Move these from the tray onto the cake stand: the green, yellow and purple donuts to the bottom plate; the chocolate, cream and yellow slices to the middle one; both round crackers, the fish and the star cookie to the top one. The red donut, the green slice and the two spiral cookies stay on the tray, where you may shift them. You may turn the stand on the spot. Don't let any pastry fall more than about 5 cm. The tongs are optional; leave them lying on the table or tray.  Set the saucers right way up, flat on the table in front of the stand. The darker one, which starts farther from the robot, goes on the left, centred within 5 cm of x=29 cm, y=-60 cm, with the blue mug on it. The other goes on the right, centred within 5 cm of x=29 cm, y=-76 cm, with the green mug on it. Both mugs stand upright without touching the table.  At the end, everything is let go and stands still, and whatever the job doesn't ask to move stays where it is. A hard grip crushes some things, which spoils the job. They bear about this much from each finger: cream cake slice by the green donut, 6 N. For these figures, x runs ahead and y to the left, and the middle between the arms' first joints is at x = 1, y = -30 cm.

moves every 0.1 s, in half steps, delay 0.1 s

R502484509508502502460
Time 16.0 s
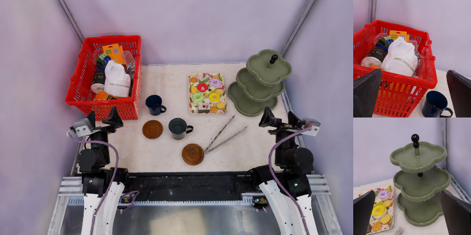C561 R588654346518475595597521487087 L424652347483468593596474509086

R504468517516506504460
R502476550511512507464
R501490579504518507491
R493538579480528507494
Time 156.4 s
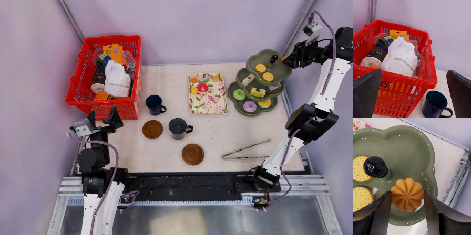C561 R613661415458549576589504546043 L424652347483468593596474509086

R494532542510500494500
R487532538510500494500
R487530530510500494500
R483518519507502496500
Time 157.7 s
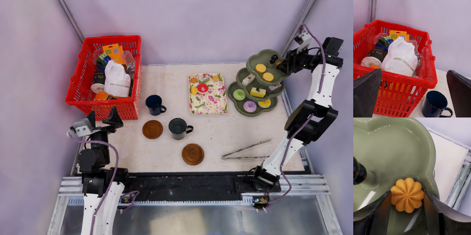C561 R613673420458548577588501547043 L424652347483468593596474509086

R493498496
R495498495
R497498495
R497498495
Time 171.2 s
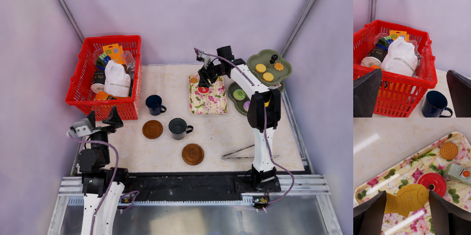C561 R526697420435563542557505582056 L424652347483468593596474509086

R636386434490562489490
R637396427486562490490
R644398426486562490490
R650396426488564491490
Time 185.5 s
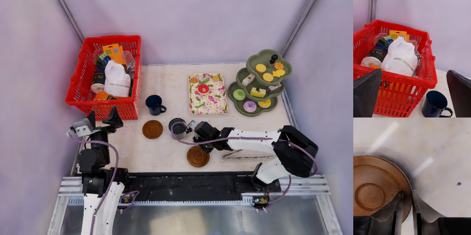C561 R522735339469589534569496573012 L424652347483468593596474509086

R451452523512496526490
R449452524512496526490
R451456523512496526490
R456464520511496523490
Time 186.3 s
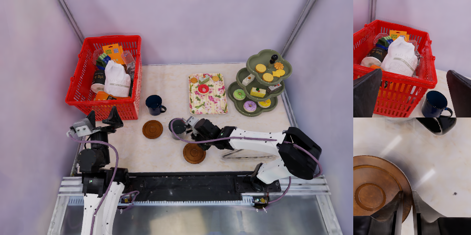C561 R517729342459583538568500573012 L424652347483468593596474509086

hold
R502504499
R505506497
R505506497
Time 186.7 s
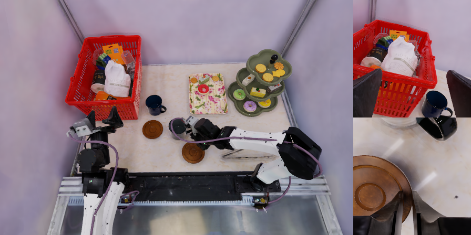C561 R516728342458582538568500574012 L424652347483468593596474509086

R505506497
R505506497
R505506497
R505506497
R505506497
R515496491496500493490
R524488485493500488490
R548470489492504490490
R564448499494508492490
R599442518499518498490
R630450532498528500490
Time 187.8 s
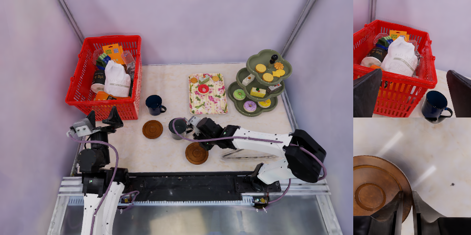C561 R523723342461584538570500572012 L424652347483468593596474509086

R658470537497536497490
R672492528493538496490
R674506520489538493490
R668506519491536496490
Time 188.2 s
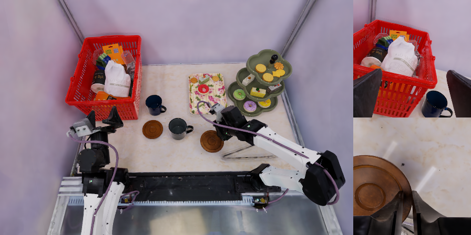C561 R548716352470581550586500551012 L424652347483468593596474509086

R663502524492536498490
R661500525494536499490
R660500527494538501490
R657494532496538501490
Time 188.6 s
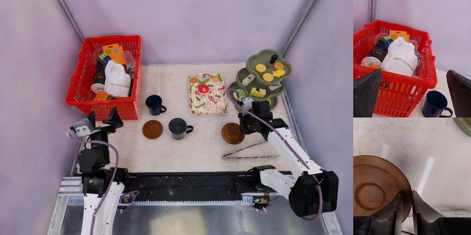C561 R576716358487582556597499525012 L424652347483468593596474509086

R659488541498540501490
R661484548501542502490
R665488549506544501490
R669494552508544500490
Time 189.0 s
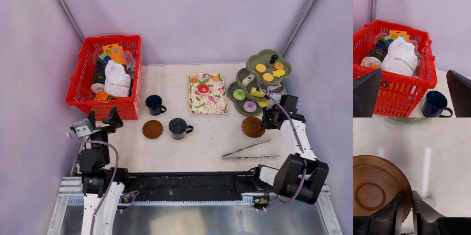C561 R603715364502583555600500497012 L424652347483468593596474509086

R658512543511540497490
R650526535512536495490
R616550522512526495490
R589564516509520496490
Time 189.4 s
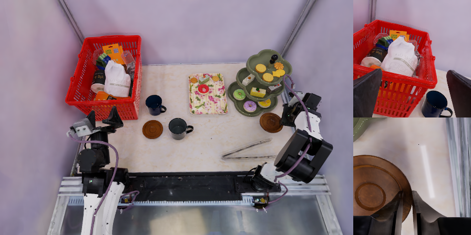C561 R626721367515583554597499474012 L424652347483468593596474509086

R551566512509510498490
R520572503504504501490
R499566494499500504490
R492556490498498508490
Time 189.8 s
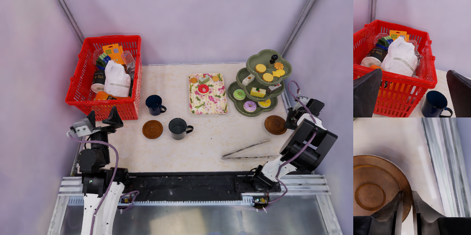C561 R632731367518583553595498470012 L424652347483468593596474509086

R496534493
R497522495
R499512498
R497512497
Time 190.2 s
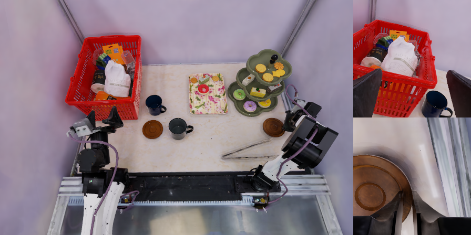C561 R632734367517583553595499470012 L424652347483468593596474509086

R495512495
R496512493
R496512493
R496510493
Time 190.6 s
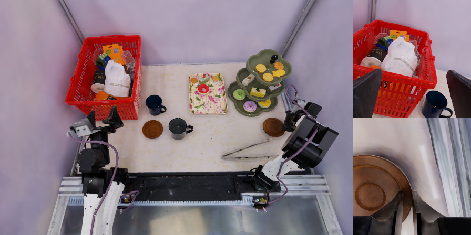C561 R631735366516583554595500470012 L424652347483468593596474509086

R497506497
hold
hold
hold
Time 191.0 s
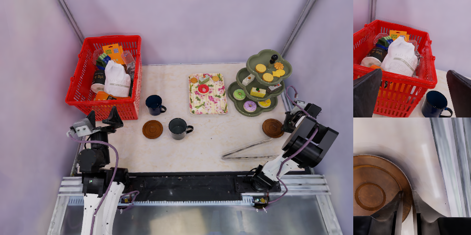C561 R631735366515583553596501470012 L424652347483468593596474509086

hold
R500500500499502498522
R500500500499502498522
R500500500499502498520
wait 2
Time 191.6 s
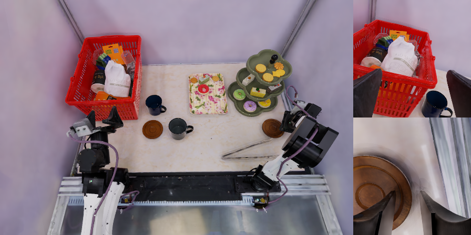C561 R631735366516583554596501470032 L424652347483468593596474509086

hold
hold
hold
hold
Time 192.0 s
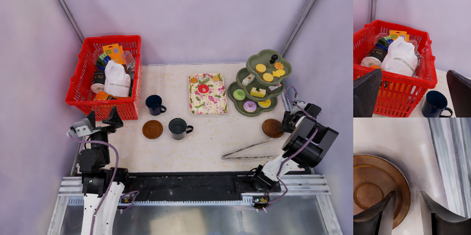C561 R632736366517583553595500470032 L424652347483468593596474509086

hold
hold
R490490491497500505500
R482480481491500510500
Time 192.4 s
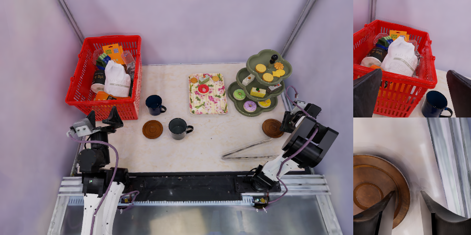C561 R632736366517583553595500469032 L424652347483468593596474509086

R478448482492498508500
R477416486494498507500
R457404500502492500500
R435410507505486497500
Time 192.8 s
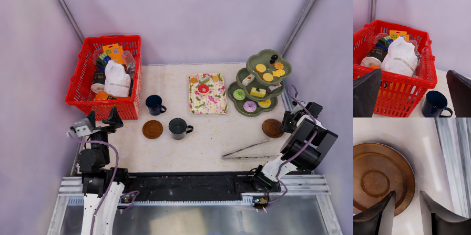C561 R629728364515585551595501470032 L424652347483468593596474509086

R383438498502478499500
R352460489498472501500
R334474482495470503500
R332480481495472503500
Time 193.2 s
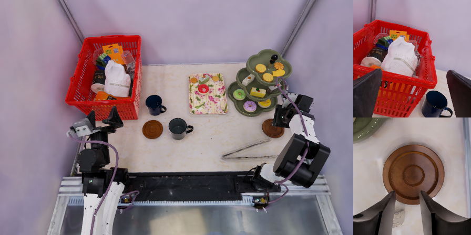C561 R608719366507582557599500487032 L424652347483468593596474509086

R336480489498472501500
R337480491498474501500
R338480497498472500500
R341478502500472500500
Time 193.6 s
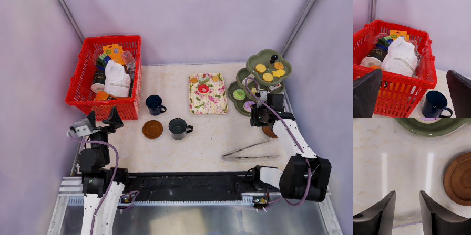C561 R579716366494582557599501510032 L424652347483468593596474509086

R339472508500470500500
R339464518504470499500
R336464524504468499500
R336468524504466499500
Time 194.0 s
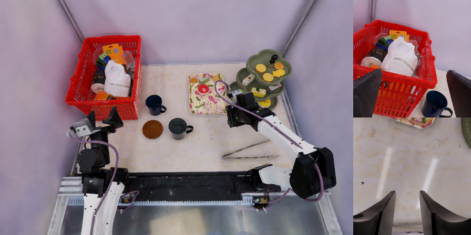C561 R551713366480582554594501533032 L424652347483468593596474509086

R335470525504464501500
R333470527504462501500
R333470527506460501500
R333472525506460501500
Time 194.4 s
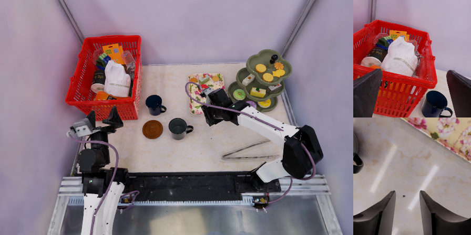C561 R523710368468582548584501554032 L424652347483468593596474509086

R356476524506464501500
R377478521504468501500
R416482516504476501500
R441484512502482500500
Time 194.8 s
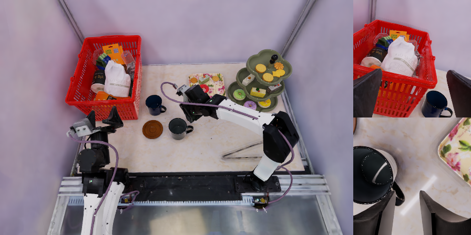C561 R502708372461580545576501565032 L424652347483468593596474509086

R468488505500488498500
R483490504500490498500
R491492502500492498500
R496494501500492498500
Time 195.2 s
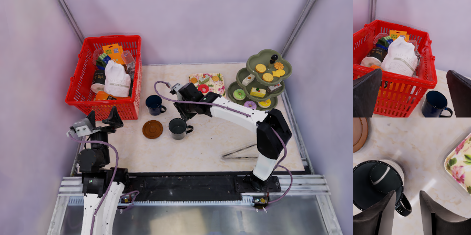C561 R499708372459580544574500567032 L424652347483468593596474509086

R496494501500492498500
R494494501500494500500
R494494501
R496496501
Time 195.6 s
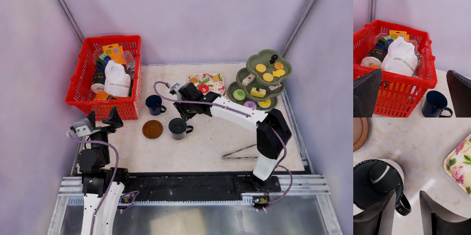C561 R499707372459580544573500569033 L424652347483468593596474509086

hold
hold
hold
hold
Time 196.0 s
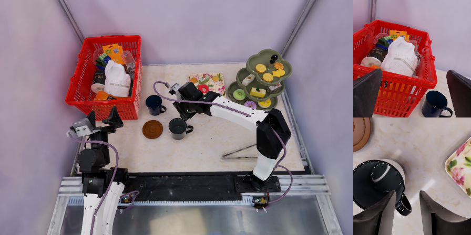C561 R498707372458580543572500570033 L424652347483468593596474509086

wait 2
R491506504501500502506
R482512508505502505506
R476532506505502505500
R472548505507500506500
R482564500
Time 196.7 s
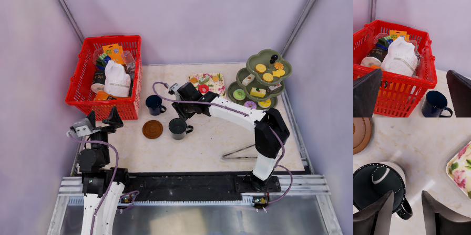C561 R496709373457579544571500570038 L424652347483468593596474509086

R493574494500502500500
R501564494
R503550495498504500500
R503532497
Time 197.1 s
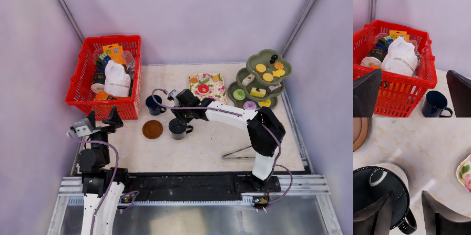C561 R496719371458581542571500571038 L424652347483468593596474509086

R500520500
R500514500
R502512499
R503514497
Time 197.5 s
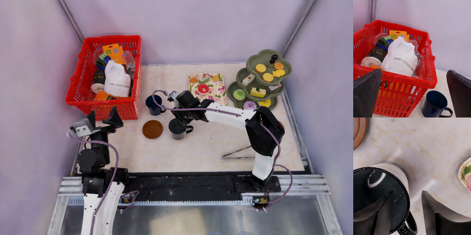C561 R496720372458580542571500571038 L424652347483468593596474509086

R503514497
R503512497
R500506500
hold
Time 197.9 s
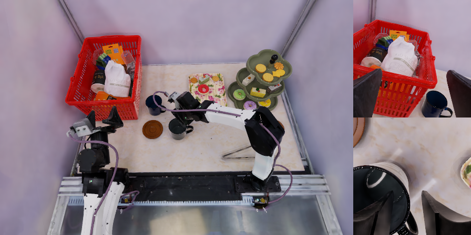C561 R496721371458581542571501570038 L424652347483468593596474509086

hold
hold
hold
R502502499
